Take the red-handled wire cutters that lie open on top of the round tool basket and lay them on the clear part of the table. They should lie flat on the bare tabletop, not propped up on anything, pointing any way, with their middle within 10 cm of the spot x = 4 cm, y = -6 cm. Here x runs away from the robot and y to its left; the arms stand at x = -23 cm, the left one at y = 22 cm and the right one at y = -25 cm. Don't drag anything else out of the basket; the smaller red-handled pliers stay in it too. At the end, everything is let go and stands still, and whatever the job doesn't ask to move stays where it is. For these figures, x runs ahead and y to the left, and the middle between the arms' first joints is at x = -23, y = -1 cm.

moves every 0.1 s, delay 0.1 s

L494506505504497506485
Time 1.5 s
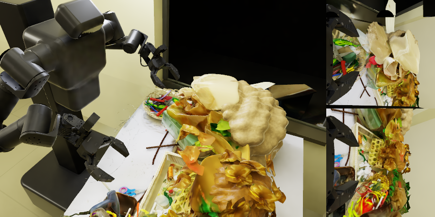C539 R466682385577557472467499406108e339665412 L512688525559558444431500428108e394645583

L488512511507494512485
L486511512509493513474e511493514
L486510511509493512480e517498514
L484512512510493513474
L485511512509493513481
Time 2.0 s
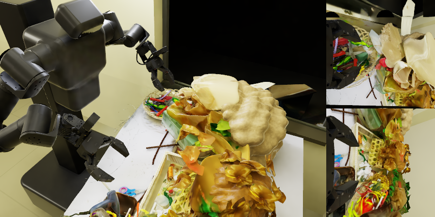C539 R466682385577557472467499406108e339665412 L505696530549577459440495420080e399645587

L488507510509493511474e540536496
L489507509509493511481e545513514
L489509513510492512474
L483512516511491515481e538447550
L484511514508493513488e527447543
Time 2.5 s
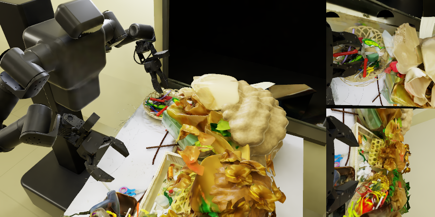C539 R466682385577557472467499406108e339665412 L498700533537589474450496414045e414651591

L480515515509493515487e527449535
L481514511508494513490
L483511507506495510493
L490507504503498506500
L492505503503498505500
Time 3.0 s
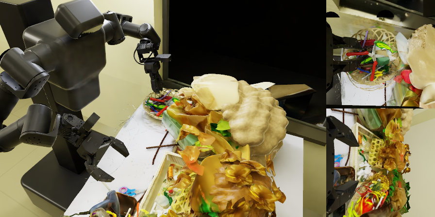C539 R466682385577557472467499406108e339665412 L491705537521597488460498408029e426633604

L493504503503498505500
L492505503503498505500
L493505503503498504500
L493504502502498504500
L493504502502498504500
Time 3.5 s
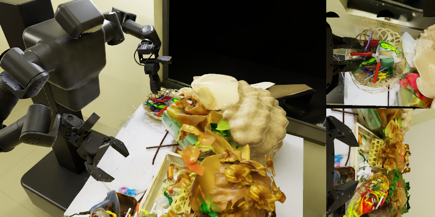C539 R466682385577557472467499406108e339665412 L488706538515599493464499407029e430629606

L494504503502498504500
L495503502502499503500
L498502501
hold
hold
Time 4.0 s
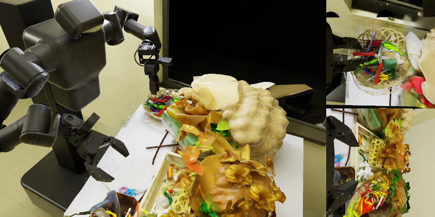C539 R466682385577557472467499406108e339665412 L487707539511599496466500406029e433628606

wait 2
L497513501
L496526501
L496526499
L498520498
L500514498
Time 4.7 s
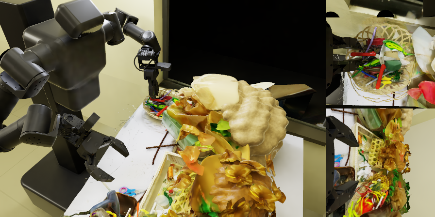C539 R466682385577557472467499406108e339665412 L485716540511599497465501406029e432630606

L501510498
L501507498
L501506499
L501504499
L502503499
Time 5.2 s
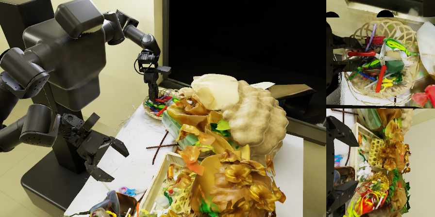C539 R466682385577557472467499406108e339665412 L485720540510599497466500406029e432632605

L502501499499500500470
L502500499499500500470
L502500500500500499479
L501499499500500499485
L501499499500500500485
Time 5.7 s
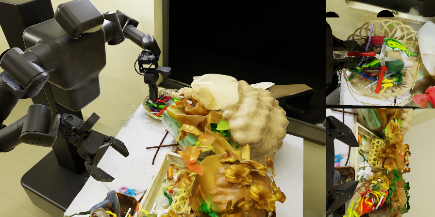C539 R466682385577557472467499406108e339665412 L485721540510599496466500406015e432633605

L501500499500500500485
L501495499
L500491499
L500484500
L500480502
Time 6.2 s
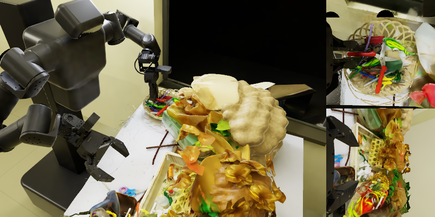C539 R466682385577557472467499406108e339665412 L485718539510599496466500406015e432632605

L500470502
L500463502
L502476502
L502492503
hold
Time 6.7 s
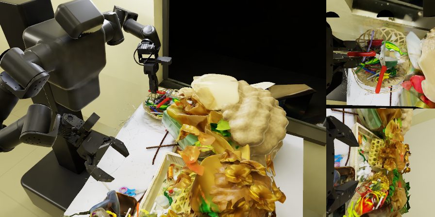C539 R466682385577557472467499406108e339665412 L486706539511599496466500406015e432627607

hold
hold
L489500489500506500490
L480500477500513500490
L479500475500514501490
L481499476500514500490
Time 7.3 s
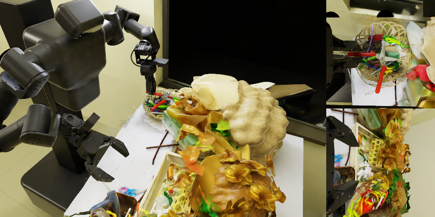C539 R466682385577557472467499406108e339665412 L481706534510599495456500410015e435627607

L479499473500515500490
L480499475499513500490
L481499475500513500490
L480499471500514500490e550492493
L481499474500513500490
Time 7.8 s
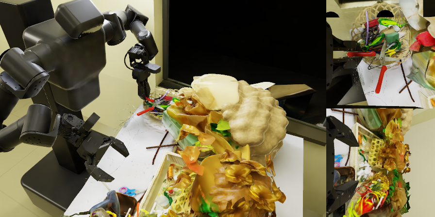C539 R466682385577557472467499406108e339665412 L471705520509599493434501425015e454625604

L482500474500514501490
L484501469500515501490
L487501473500514500490
L489501474500510500490
L490501469500507500490
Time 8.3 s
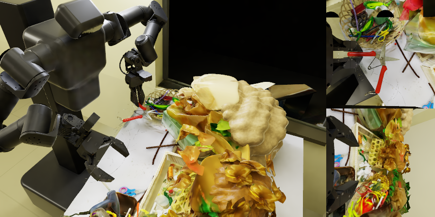C539 R466682385577557472467499406108e339665412 L465705506507599491420500440015e485616589

L489502468501507500490
L489503467501505501490
L493503465
L495503463
L497502474
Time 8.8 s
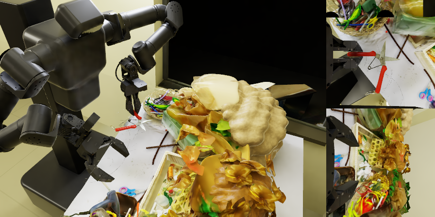C539 R466682385577557472467499406108e339665412 L460706491506599492416500445015e507608562

L497503474
L495504469
L495505462
L497503474
L498510476
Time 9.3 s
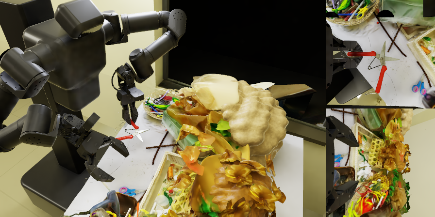C539 R466682385577557472467499406108e339665412 L458708476506599492416500446015e512611540

L497517474
L495521469
L497514479
L498517485
L499521488
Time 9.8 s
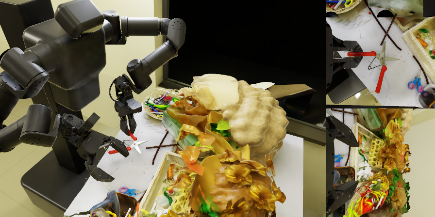C539 R466682385577557472467499406108e339665412 L457716464506599491416500446015e512617526

L498522490
L499519493
L499514495
L499511496
L499510497
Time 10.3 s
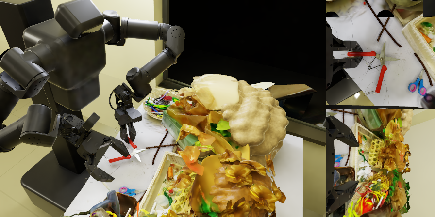C539 R466682385577557472467499406108e339665412 L456724460506599491416500446015e511622522

L500509498
L500508499
L499507499
L499507499
L500507499
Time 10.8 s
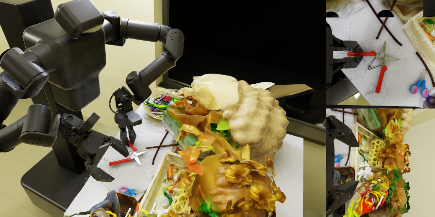C539 R466682385577557472467499406108e339665412 L456728459506599491416500446015e510624520

L500507499
L500504500
hold
hold
hold
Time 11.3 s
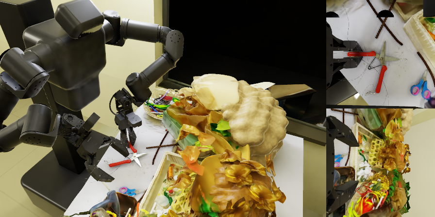C539 R466682385577557472467499406108e339665412 L456729459506599491416500446015e510625519

L500501500500500499517
L500501500500500499517
L499500500500500500515
L500500501500500500506
hold
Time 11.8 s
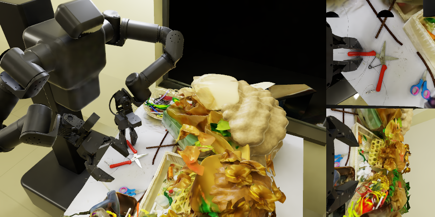C539 R466682385577557472467499406108e339665412 L456729459506599491416501446031e510625519

hold
hold
hold
L500491501500500500518
L500481502500500500518
L501469500499500500540
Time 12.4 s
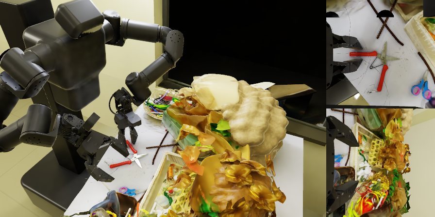C539 R466682385577557472467499406108e339665412 L455727460506599492416501445039e510624520

L501462500499500500533
L502457501499500500540
L502454501499501499540
L502471498498501499530
L501489496498501499517
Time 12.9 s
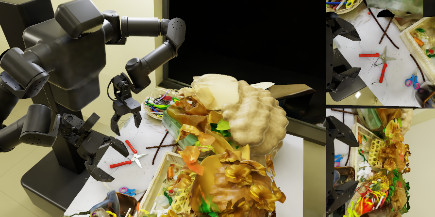C539 R466682385577557472467499406108e339665412 L456708461506599491416501446101e512615525

L501499499500500500506
hold
L501499498
L501498498
L500499498
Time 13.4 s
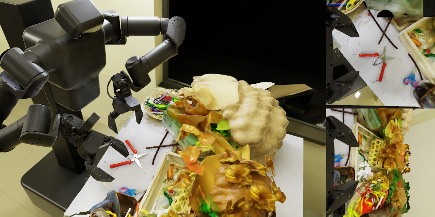C539 R466682385577557472467499406108e339665412 L456708461506599492416501445107e512614526

hold
hold
hold
hold
hold
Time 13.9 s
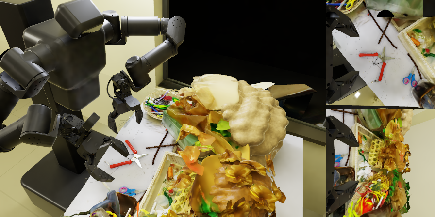C539 R466682385577557472467499406108e339665412 L456708461506599491416501446107e512614525

hold
hold
hold
hold
hold
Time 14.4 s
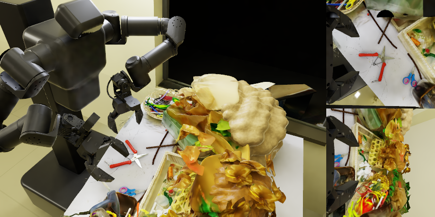C539 R466682385577557472467499406108e339665412 L456708461506599491416501446107e512614525

hold
hold
hold
hold
hold
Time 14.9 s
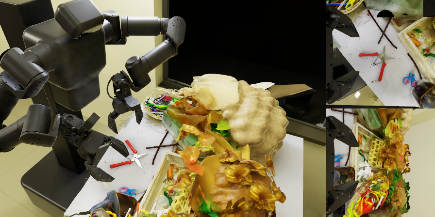C539 R466682385577557472467499406108e339665412 L456708461506599491416501446107e512614525

done
